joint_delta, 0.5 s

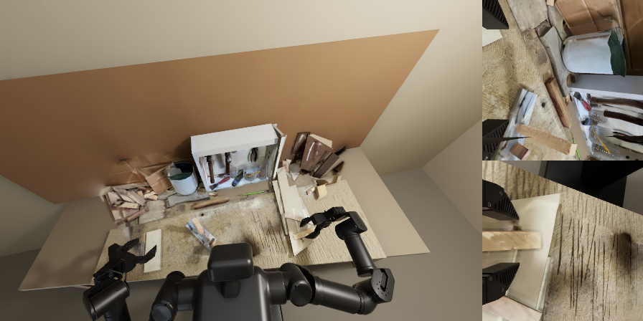R joints 51 -67 -49 -103 -16 -14 95, 277 -429 114, -10 45 -89, 98 21 0, 59. L joints 38 25 81 -147 27 66 -74, 263 442 233, 74 -33 -59, -39 -92 3, 108. Camera -57 -53 1244, 63 -3 -77, -8 -100 -3

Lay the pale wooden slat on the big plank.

R501490529522506479476499
